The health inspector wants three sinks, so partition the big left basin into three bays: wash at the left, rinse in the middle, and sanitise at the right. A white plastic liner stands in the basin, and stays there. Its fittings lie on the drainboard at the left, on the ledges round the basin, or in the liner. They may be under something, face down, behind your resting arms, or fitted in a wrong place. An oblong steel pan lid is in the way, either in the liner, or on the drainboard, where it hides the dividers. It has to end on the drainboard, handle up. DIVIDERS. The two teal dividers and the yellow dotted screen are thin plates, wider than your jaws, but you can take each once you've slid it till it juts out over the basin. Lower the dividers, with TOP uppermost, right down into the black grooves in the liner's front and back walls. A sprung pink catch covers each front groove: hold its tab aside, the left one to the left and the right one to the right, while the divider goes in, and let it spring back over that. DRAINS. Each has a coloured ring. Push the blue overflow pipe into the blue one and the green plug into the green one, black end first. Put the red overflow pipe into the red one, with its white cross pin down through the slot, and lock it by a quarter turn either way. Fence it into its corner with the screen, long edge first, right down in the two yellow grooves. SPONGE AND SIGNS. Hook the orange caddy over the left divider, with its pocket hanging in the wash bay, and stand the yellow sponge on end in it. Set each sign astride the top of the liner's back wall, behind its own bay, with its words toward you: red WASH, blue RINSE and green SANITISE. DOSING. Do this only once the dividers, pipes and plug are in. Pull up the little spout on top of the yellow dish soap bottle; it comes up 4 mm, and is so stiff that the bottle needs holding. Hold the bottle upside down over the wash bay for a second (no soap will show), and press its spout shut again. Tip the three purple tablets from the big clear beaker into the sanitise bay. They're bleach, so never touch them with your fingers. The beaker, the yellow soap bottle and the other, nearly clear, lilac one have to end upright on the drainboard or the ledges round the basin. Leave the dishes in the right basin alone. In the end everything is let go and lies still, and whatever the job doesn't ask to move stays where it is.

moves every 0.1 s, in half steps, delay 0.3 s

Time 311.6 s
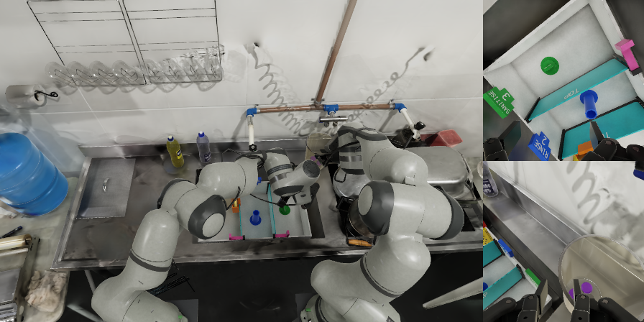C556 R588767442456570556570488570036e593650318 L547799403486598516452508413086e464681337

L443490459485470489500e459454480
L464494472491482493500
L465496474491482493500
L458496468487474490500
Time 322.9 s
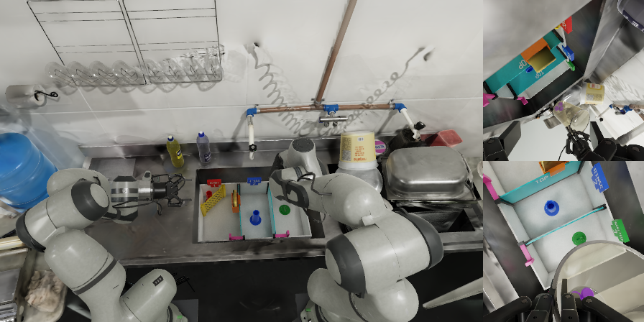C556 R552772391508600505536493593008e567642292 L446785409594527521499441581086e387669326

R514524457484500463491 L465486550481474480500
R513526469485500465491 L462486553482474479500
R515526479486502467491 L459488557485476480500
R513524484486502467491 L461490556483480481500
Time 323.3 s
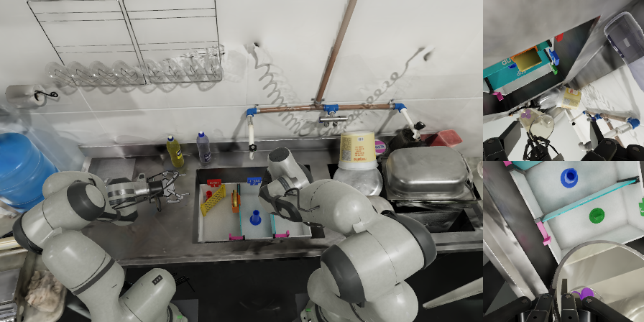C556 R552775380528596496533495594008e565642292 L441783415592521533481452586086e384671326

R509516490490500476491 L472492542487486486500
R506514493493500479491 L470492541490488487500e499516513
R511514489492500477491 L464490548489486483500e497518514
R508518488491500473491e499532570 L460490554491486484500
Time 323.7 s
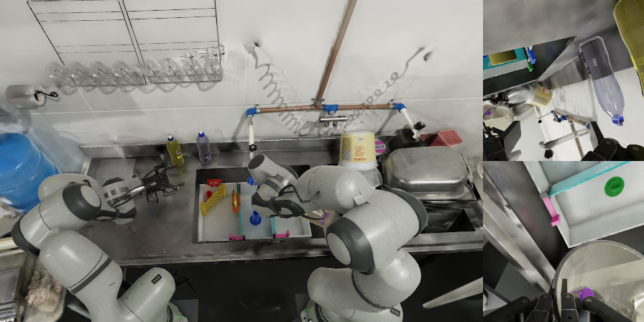C556 R554781374548586485532499595008e570645308 L433781427588513546460467586086e380675327

R504512498496502484491e494520542 L463494555491486484500
R504496505 L462494553489484483500
R504488505 L464492552489486485500
R504494500 L477494532494492492500
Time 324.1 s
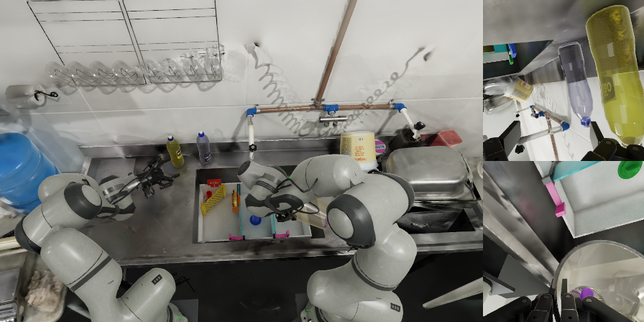C556 R555785371560577480532500595008e573649321 L425779437583507555448479583086e379679329

R504500498 L483496527495494493500
R504498500 L483496527494494492500
L481496528494494492500
L487498521495494493500
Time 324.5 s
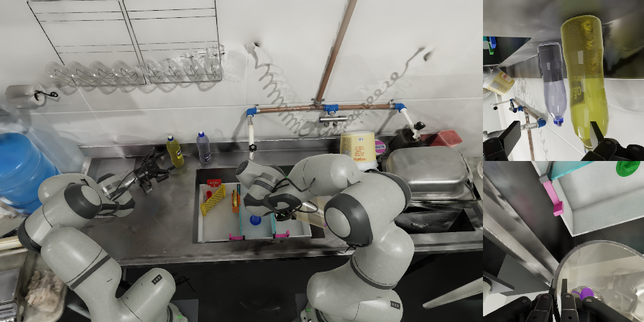C556 R555784372561576480532499595008e572650321 L418778446579503562439489578086e377683331

L490498517498496494500
L493498514498496496500
L491498515498498496500
L494498511497498497500
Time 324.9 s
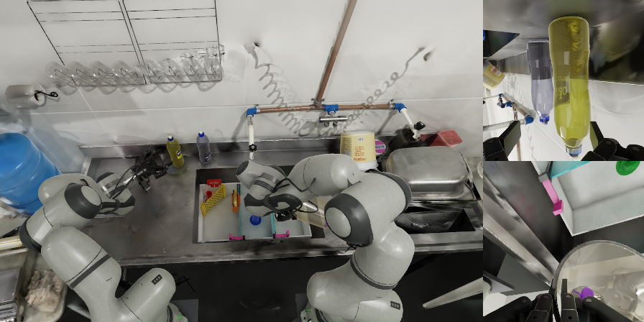C556 R555784372561576480532499595008e572650321 L415777450576501565435496576086e376685331

L493496514497498497500
L494500511497498497500
L499500507
hold
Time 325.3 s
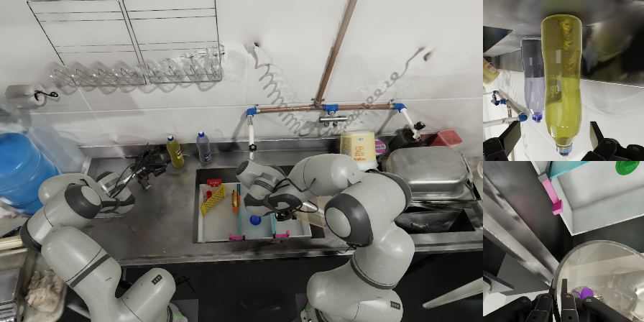C556 R555784372562576480532499595008e572650321 L412776453574500567433499574086e375686332

hold
hold
hold
R503512503496498495491
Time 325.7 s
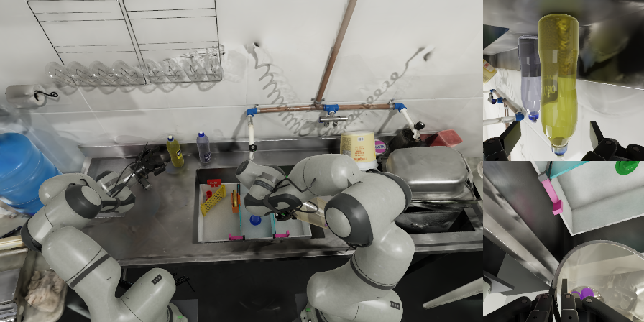C556 R555784372562576480532499595008e572650322 L412776454574500567433500574086e375687332

R507524506493498490491
R507536510492500486491
R507536512492500486491
R507528512492498482491
R506528508491498480491
R503530507491500480491
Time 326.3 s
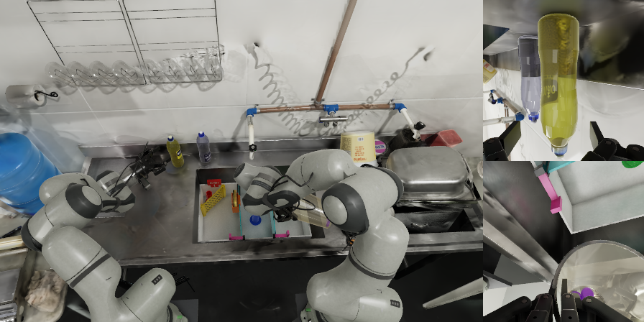C556 R557789373567570477531501595008e572656331 L412776454574500567433500574086e376686332

R504528509493502483491
R504518509495500489491
R499512507495500487491
R497510503493500483491
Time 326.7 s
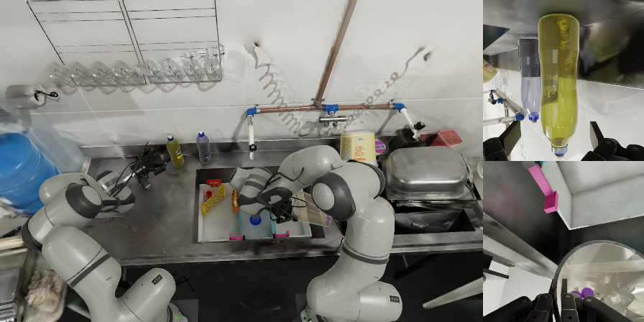C556 R559795374576559474530503595008e569666342 L412776454574500567433500574086e376686332

R493514505491500484491
R494516507491500484491
R497510508492502482491
R494512507493500483491
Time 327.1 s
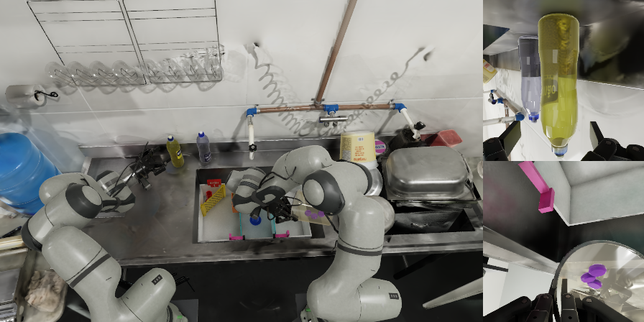C556 R559797375582550471530504595008e565674348 L412776454574500567433500574086e376686332

R493510505496500491491
hold
hold
hold
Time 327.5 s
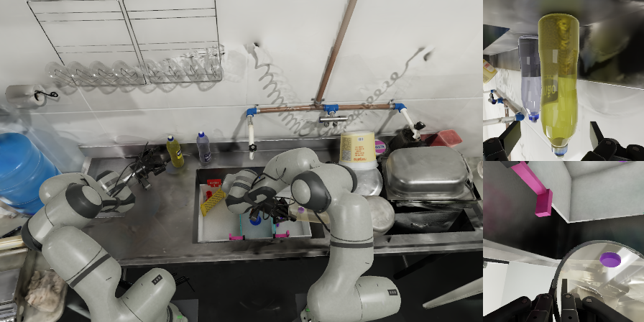C556 R558799376587539469531506595008e560682353 L412776454574500567433500574086e376686332

R500504496
hold
hold
hold
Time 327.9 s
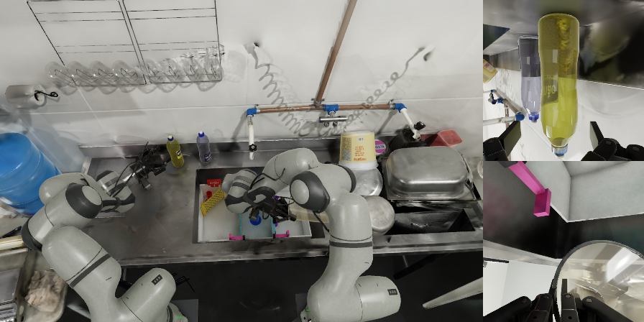C556 R559799377587538469531506595008e559683353 L412776454574500567433500574086e376686332

hold
hold
hold
hold
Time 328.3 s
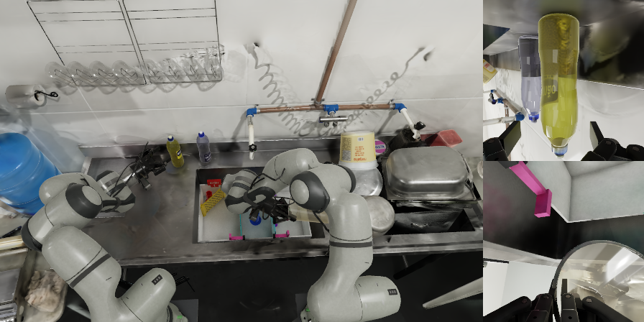C556 R559800377587538469531506595008e559683353 L412776454574500567433500574086e376686332

R498486496507500517491
R499472492513500531491
R506454484518500538491
R510458483517498536491
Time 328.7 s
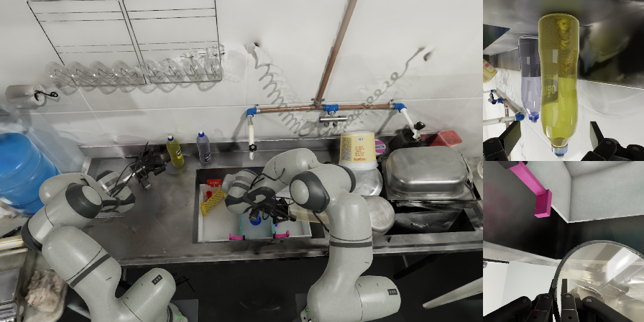C556 R558800377586540469531506595008e561681352 L412776454574500567433500574086e376686332

R498466486516498537491
R493458490515498535491
R492450492517500534491
R490454491517500534491
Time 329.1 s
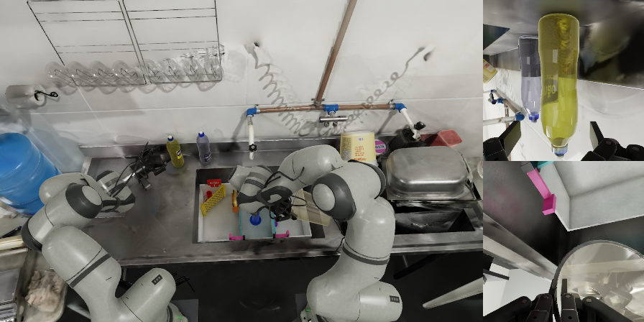C556 R557792375570567477530502595008e570660335 L412776454574500567433500574086e376686332

R493460499516498537491
R495462509517498536491
R496468517517500534491
R493472520515498535491
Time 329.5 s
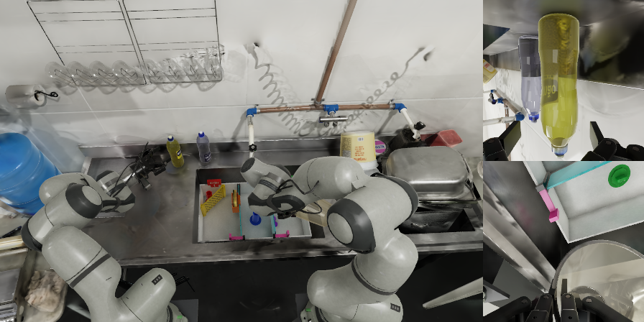C556 R554782375550586486531498595008e570646311 L412776454574500567433500574086e376686332

R496474526515498535491
R500474526517500534491
R502480519515500535491
R504482516514500538491
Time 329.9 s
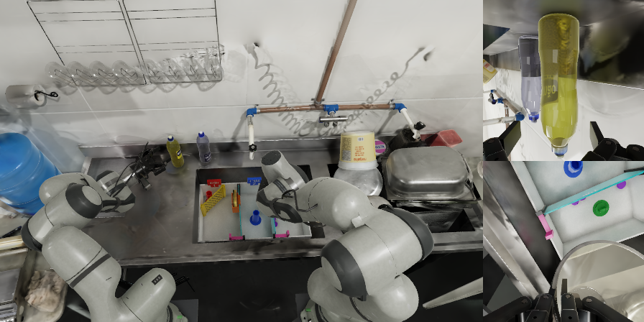C556 R552775380528596496532494595008e565642292 L412776454574500567433500574086e376686332

R514486513514502538491
R515488511515502535491
R518488516515502535491
R521486528517504534491
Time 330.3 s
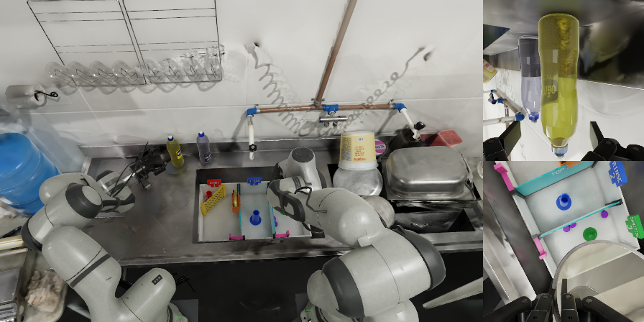C556 R553771385502600507535493593008e565641282 L412776454574500567433500574086e376686332

R527486547516508528491
R525492559516508522491
R520494563513508516491
R521494565514510512491
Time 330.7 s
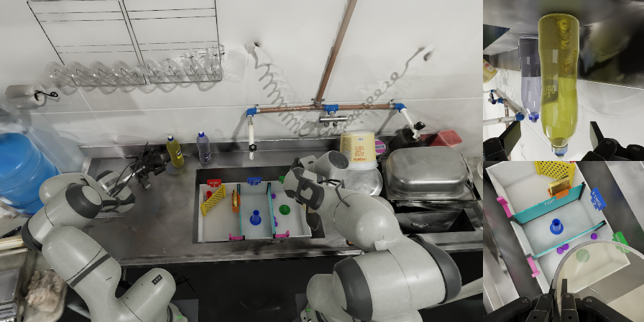C556 R557767391478596519541492591008e570641280 L412776454574500567433500574086e376686332

R521494565511510506491
R517494567510510504491
R515498546508506503491
R517498545509506507491
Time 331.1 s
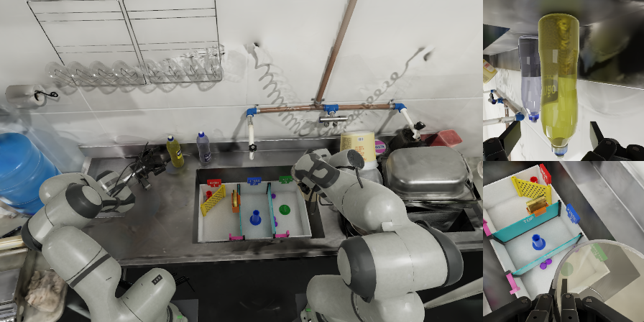C556 R562766404469590530549488586008e574641289 L412776454574500567433500574086e376686332

R521498554512510508491
R524498572515512511491
R525506570516512517491
R526506567519512524491
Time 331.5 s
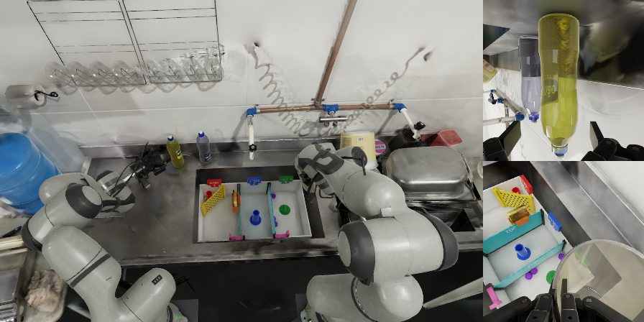C556 R565764415468587538555485582008e575642297 L412776454574500567433500574086e376686332

R521504543514506518491
R521508543514506518491
R521510550516508523491
R532516560517506519491
